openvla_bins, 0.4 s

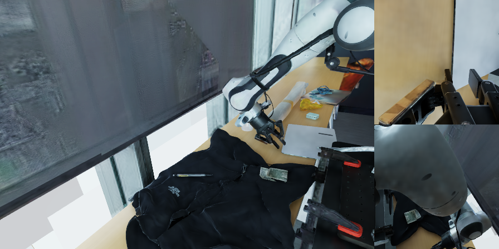R 400 83 899, 67 74 3, 59 -51 -62, 29. Camera 511, -9 -91 -41

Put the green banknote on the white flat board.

120 124 124 128 128 128 80
